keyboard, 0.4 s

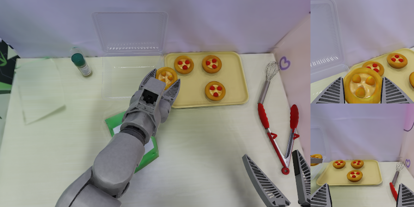R 308 454 15, -8 36 93, 100 2 8, 119. L 63 523 249, 35 50 80, 92 0 -40, 69. Camera 625, 6 95 30, 100 -6 0

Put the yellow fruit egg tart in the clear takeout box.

R> x1 L> a44 f2 w12 k1 q5 x17
